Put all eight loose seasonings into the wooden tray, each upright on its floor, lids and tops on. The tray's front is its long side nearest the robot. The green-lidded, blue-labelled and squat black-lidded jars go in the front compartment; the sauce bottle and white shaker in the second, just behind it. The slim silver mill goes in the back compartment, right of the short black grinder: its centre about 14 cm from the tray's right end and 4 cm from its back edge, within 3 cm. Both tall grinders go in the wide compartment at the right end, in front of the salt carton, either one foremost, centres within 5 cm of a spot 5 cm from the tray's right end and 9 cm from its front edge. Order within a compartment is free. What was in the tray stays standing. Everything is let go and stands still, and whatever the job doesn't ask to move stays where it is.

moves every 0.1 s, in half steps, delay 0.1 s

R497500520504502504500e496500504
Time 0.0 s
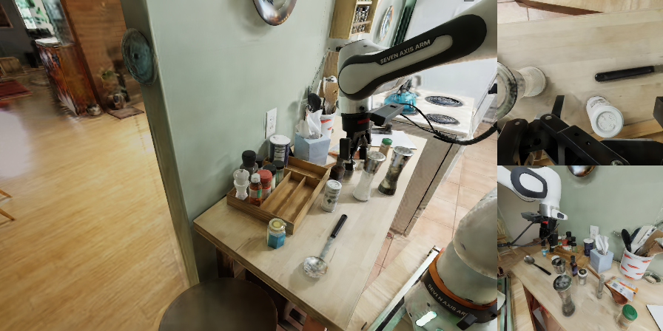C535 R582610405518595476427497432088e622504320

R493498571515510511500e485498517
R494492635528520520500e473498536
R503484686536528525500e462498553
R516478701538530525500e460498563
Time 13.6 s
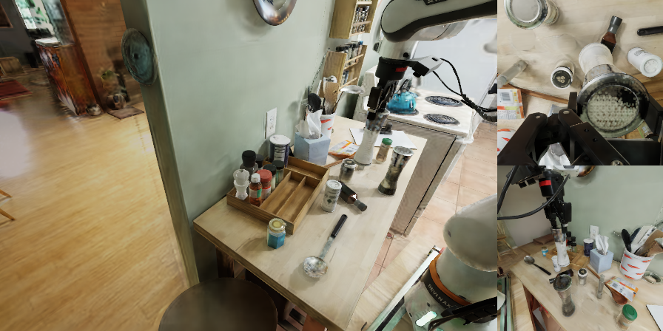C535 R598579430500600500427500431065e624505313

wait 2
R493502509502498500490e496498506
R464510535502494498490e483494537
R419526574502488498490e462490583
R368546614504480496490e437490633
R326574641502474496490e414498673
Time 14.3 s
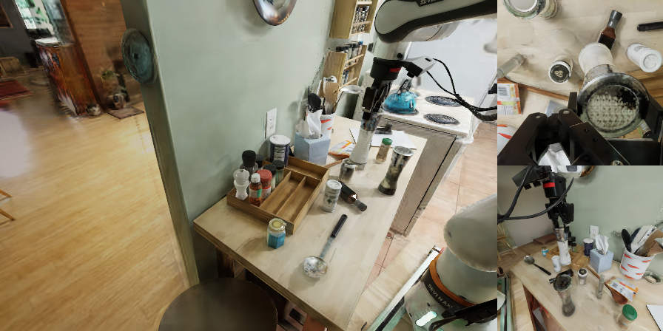C535 R593580433500600500429500429065e622505317

R302598647500472498490e395512692
R301614635498472498490e391528688
R324610613498476500490e401538663
R376582583498482502490e428538619
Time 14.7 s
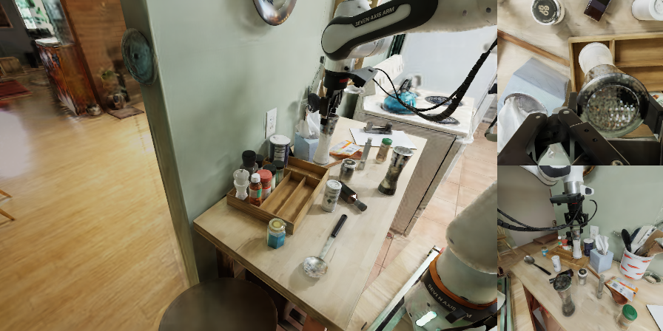C535 R564594450501600500440501420065e610505339

R432544557500490502490e457526571
R475510536
R496490522
R503486514
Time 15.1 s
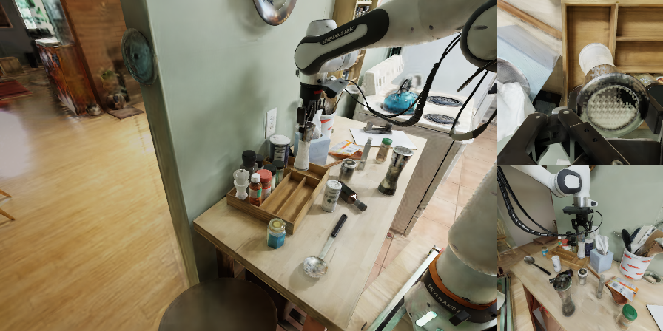C535 R552603457501600499444499417065e602509352

R503490508
R502494502
hold
hold
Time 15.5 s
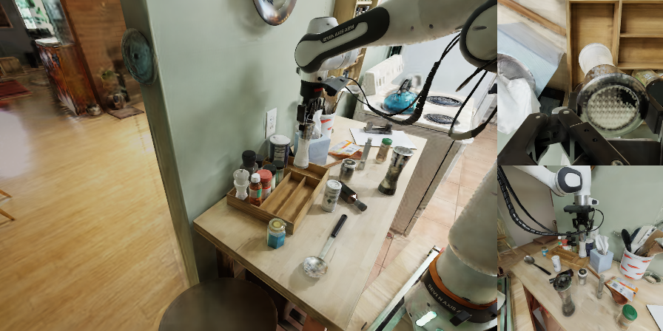C535 R552602458500600500444500417065e602509352

hold
hold
hold
hold
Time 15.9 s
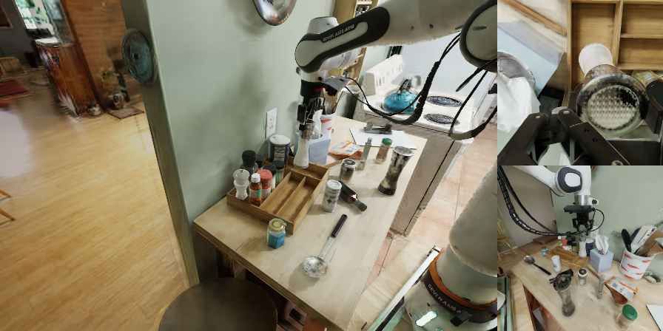C535 R552602458500600500445500417065e602509352

hold
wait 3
R487506511
R472510524
R474532524
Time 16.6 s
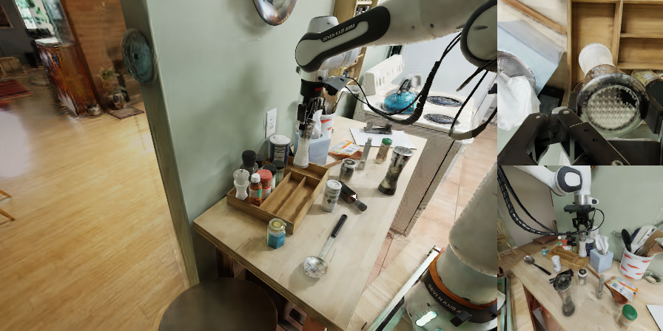C535 R551601458500600500445500416065e602509352

R476554526
R484576523
R489588519
R493570513
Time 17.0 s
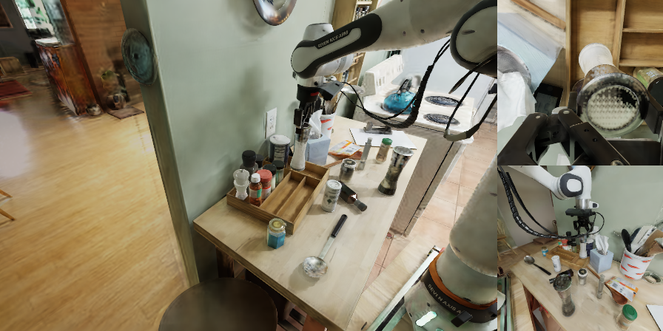C535 R549607460500600500446500416065e600511355

R495548508
R494524506
R494508506
R494504506
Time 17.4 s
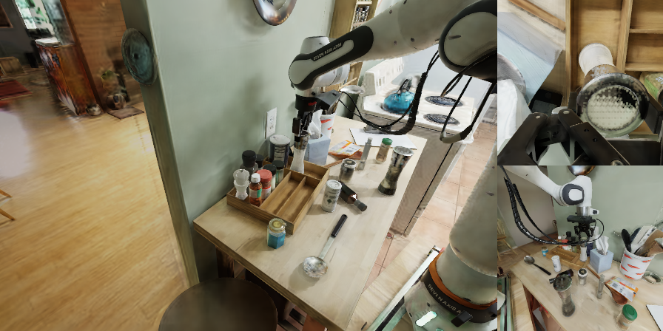C535 R549614461500600500445500416065e598512357

R494504506
R494506506
R494508504
R496508504500502500517
R496508502500502500517
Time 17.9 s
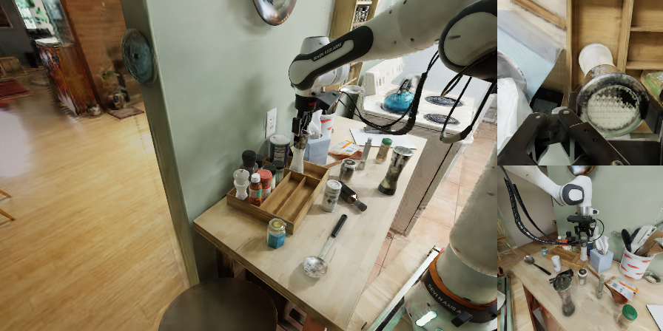C535 R549615461500600500445500416065e598512357

R496508502500502500517
R498506502500502500511
R498508498
R500508498
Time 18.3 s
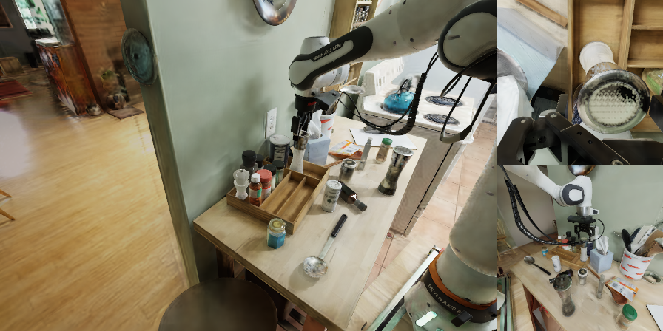C535 R548614462499600501445500416082e598512357

R500508498
R500508500
R502508500
R502506500
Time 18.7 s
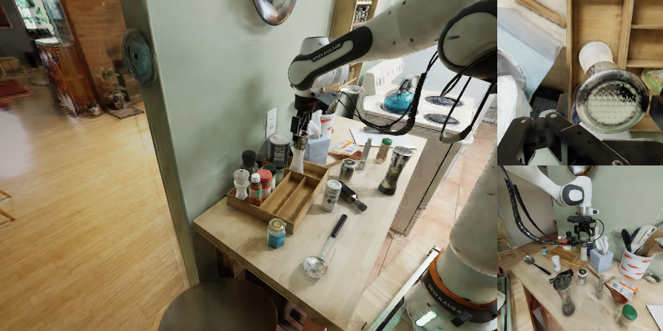C535 R548615461500600501445500416082e598512358

R502504500
hold
hold
hold
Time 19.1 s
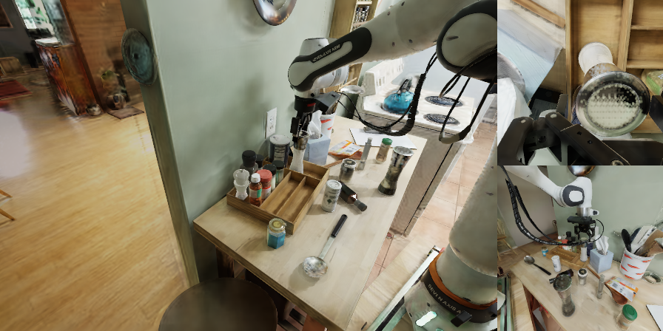C535 R548616461500600500445500417082e598512358

R500452500
R500402500
R509360491498500498474
R521334478498498498474
R537330463498498498477
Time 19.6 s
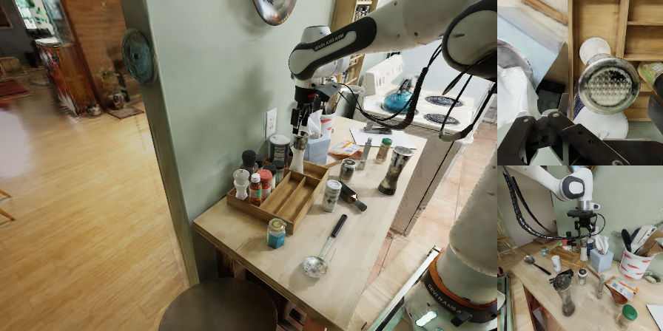C535 R548604462499600501444500417074e600511355

R553338450498498498487
R566352439
R577364432
R560408448498496496500
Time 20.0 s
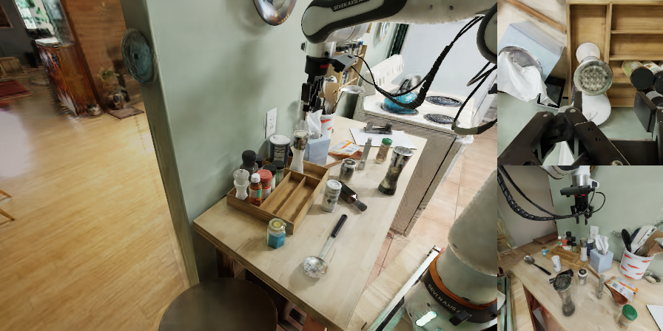C535 R553580456498600501443499418056e605507347

R544448465500494494500
R527484482500494494500
R519504491498494494500
R517508491498494494500
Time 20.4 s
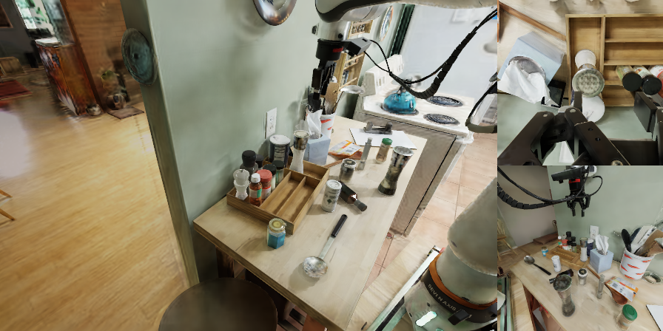C535 R558571452498600501443500418056e608505341

R516504493498494494500
R514500495498494496500
R508498495
R504496498
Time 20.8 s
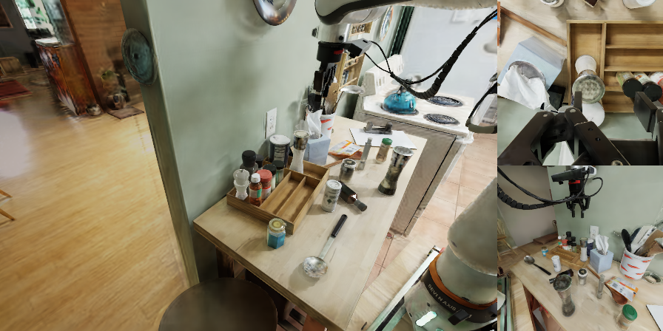C535 R560572451500600500444500417056e608505341

R500496498
R500496498
R498494498
R500494500
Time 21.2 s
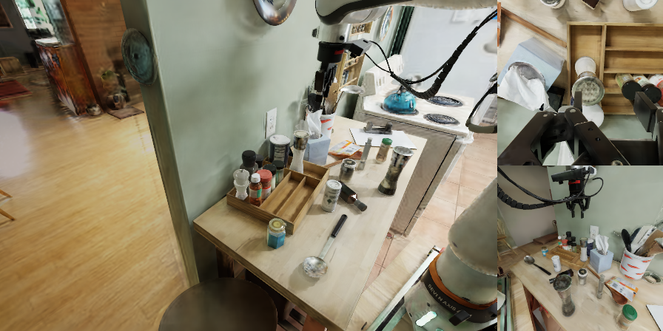C535 R560572451500600500445500417056e608505341

R500496500
hold
hold
hold
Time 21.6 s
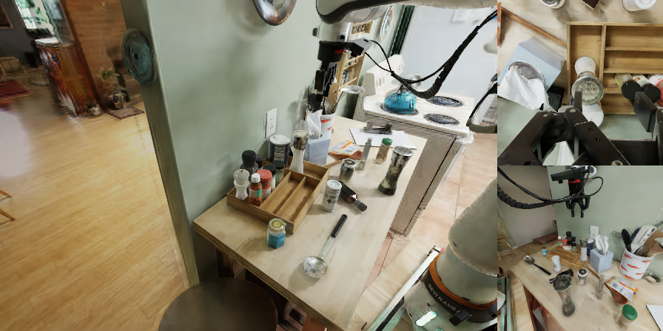C535 R560571450500600500445500416056e609505341

hold
R496500500e500500500
R490504501500498506500e500500500
R478508498499494512500e502500498
R464512495499490520500e504500496
R447518494498486528500e506498494
R437522494501484536500e507498491
R429524495503484542500e509498487
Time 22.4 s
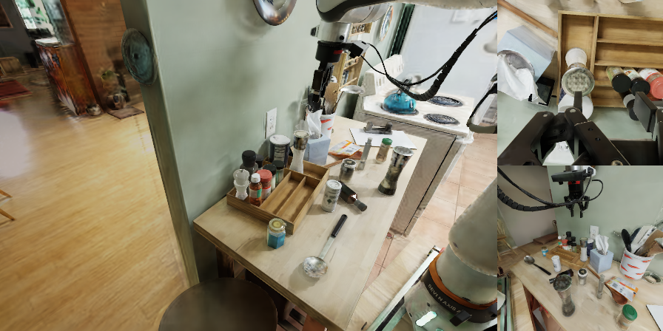C535 R555572450492600498450494413056e609505341

R425524495505484548500e513496485
R423520495508484552500e517496481
R428514497510486555500e518494477
R434508503514490557500e520494474
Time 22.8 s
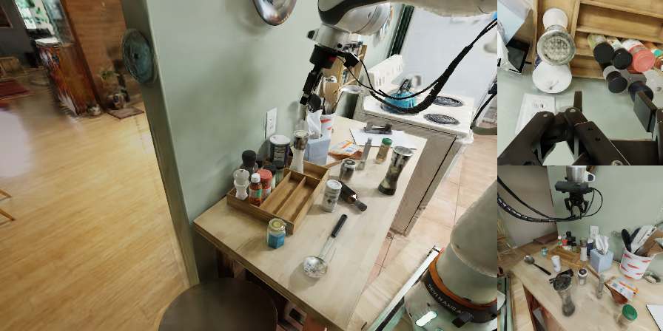C535 R543575450470595497461485409056e609505340

R443506510518496559500e522494472
R457504517522502559500e524494470
R474506522524510556500e526494470
R494510529526516552500e528494470
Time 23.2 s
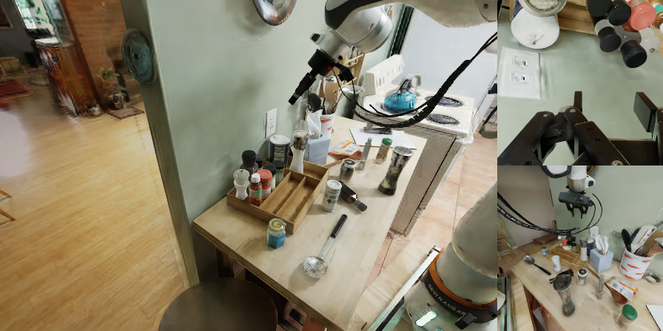C535 R534574452443582502470482406056e611505339

R514516533527524546500e530494470
R537526535527530540500e530496470
R558538532526536532500e530496470
R580552528524542524500e532496470
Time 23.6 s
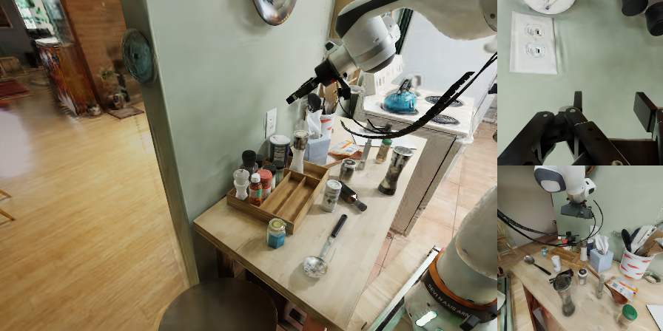C535 R534576459426564519465487407056e614504337

R600568519521546517500e532496470
R615584506517550509500e534498469
R628600489510550501500e534498469
R636614470506550494500e534498471
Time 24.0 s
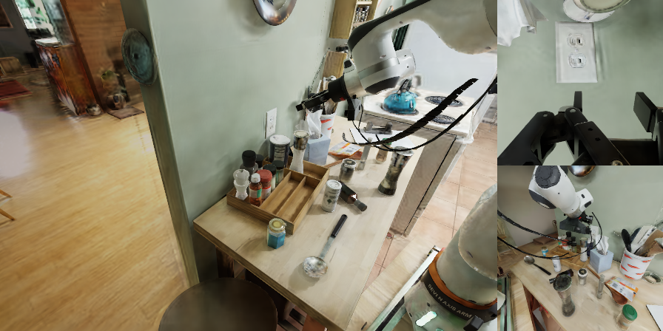C535 R547585465427554542447492416056e617504334

R641624450499550488500e534500471
R641630428493548482500e534500473
R636634408486544479500e534500473
R629632393480538475500e534500475
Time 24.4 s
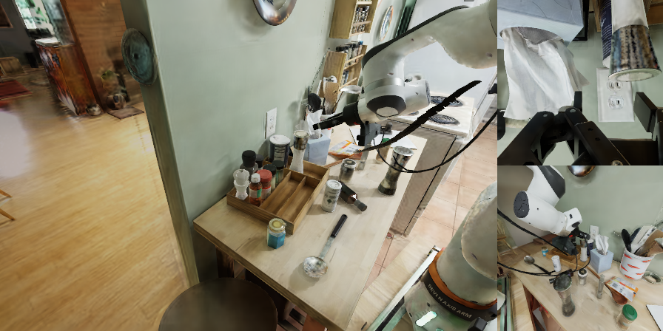C535 R566603460442557558427496432056e620504333

R620626379478534475500e534502475
R609618370474530476500e534502477
R597606365472526476500e532502478
R584594364472520478500e532502478
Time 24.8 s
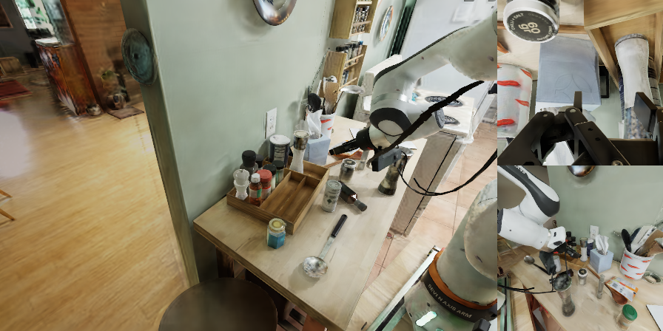C535 R582622446459569560416499445056e622504331

R571580369472516480500e530502478
R561568377475514484500e529502480
R550554392477512488500e527502482
R542540411481510489500e525502482
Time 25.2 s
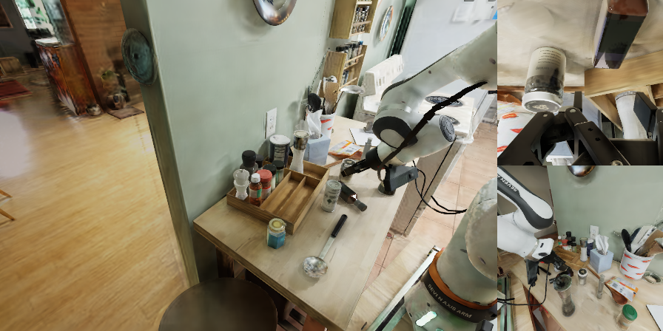C535 R591635429470579554412500452056e624504331

R531524432485506491500e521502484
R525512452490504495500e519502485
R520506465494504496500
R518504471494504496500
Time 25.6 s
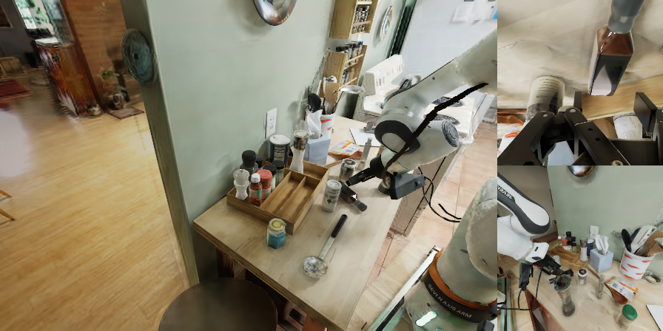C535 R593638423473582550412500453056e625504330

R518502473494506496500
R518502475494506496500
R518502475494506496500
R517500481496506498500
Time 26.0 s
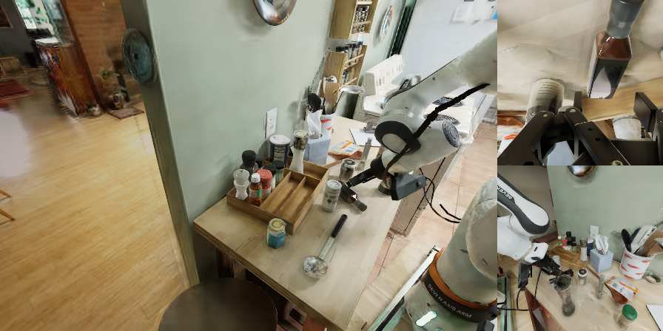C535 R593639421474583549412500453056e626504329

R511498487
R508498493
R504500498
hold
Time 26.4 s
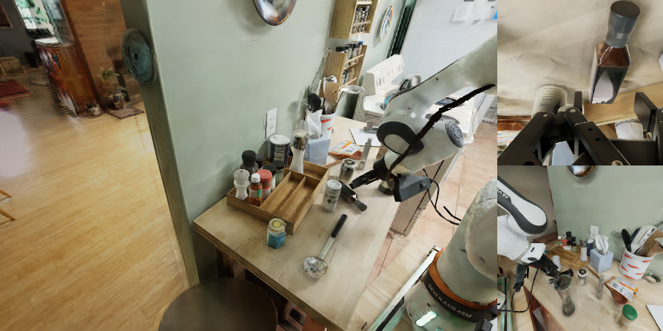C535 R595639419475584549411500455056e627504328

hold
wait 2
R485520509494504496500
R471540514490508495500
R471558516490508495500
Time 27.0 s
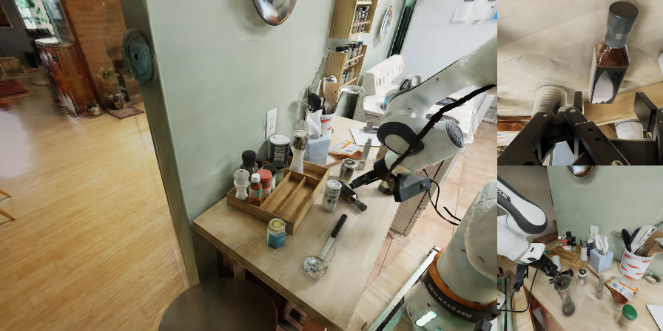C535 R594639419476584548410499456056e625504329

R479572518492506495500
R491580519494504494500
R501584518498502494500
R505570520
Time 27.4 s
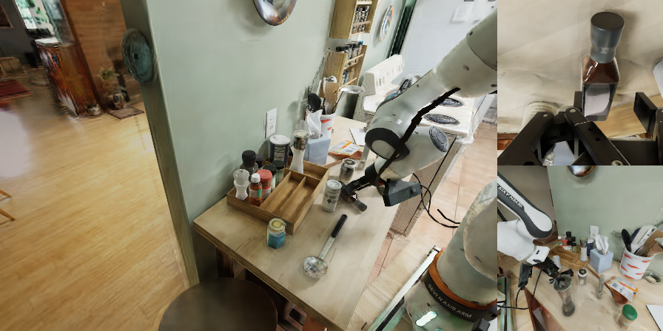C535 R591647419477586545409498458056e617504336

R505554520
R506536522
R502522522
R499512520
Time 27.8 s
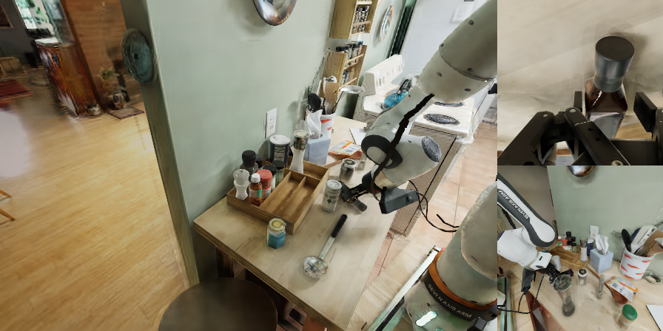C535 R592654419479587544409499459056e611505342

R499508518
R499506518504498498460
R499506516504498500460
R501506514504498498460
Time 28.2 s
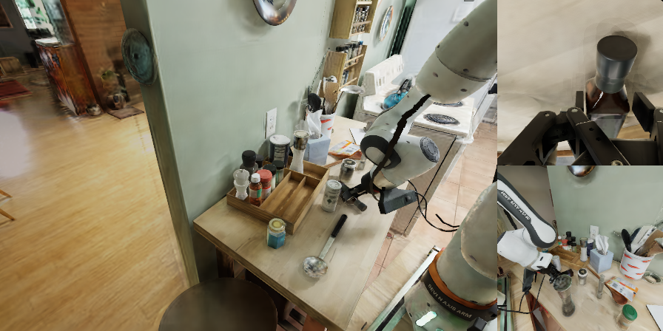C535 R591654420479587544409499459048e610506343

R501506510502498498460
R502506506502498498460
R502506502500500500460
R502506500500500500461
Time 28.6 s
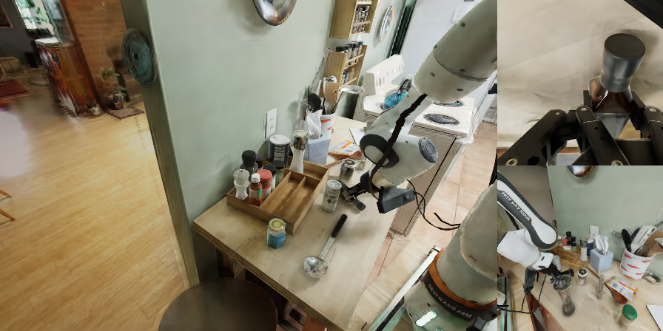C535 R591655421479586546409500458039e609506344

R502506498
R502506496
R502506496
R502506496
R502460496
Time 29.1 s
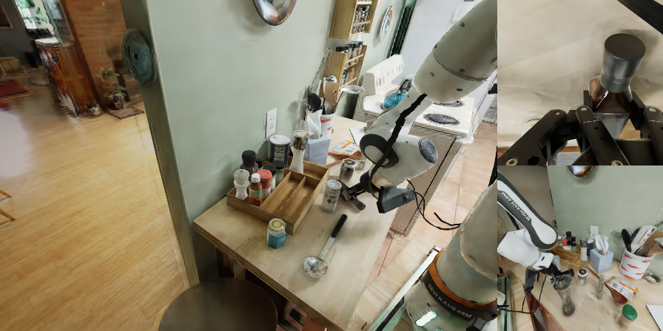C535 R591655421479586546409500458039e610506344

R502412496
R498368504
R487328515e678496409
R477354512505504508490
R466358523505504512490
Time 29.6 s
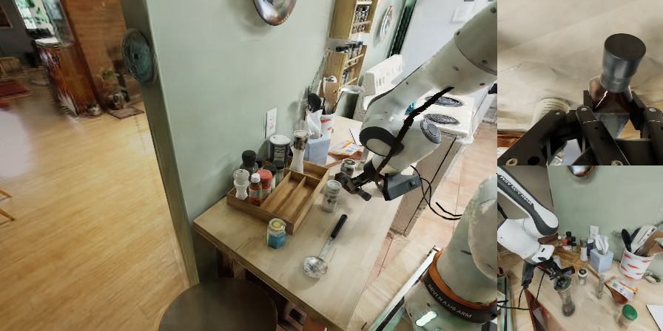C535 R593642423483588544410505457039e617505338

R464364535503504512490e663530504
R474396532501504512490e627528515
R479426522501502512490
R488458507501500508490
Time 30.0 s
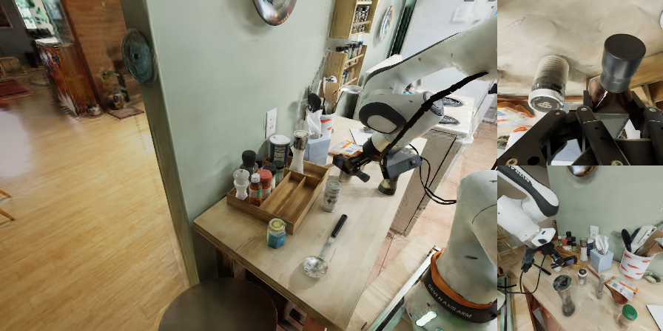C535 R589627428482587546409503458039e633506336

R496476498
R496480496
R496480496
R496480500
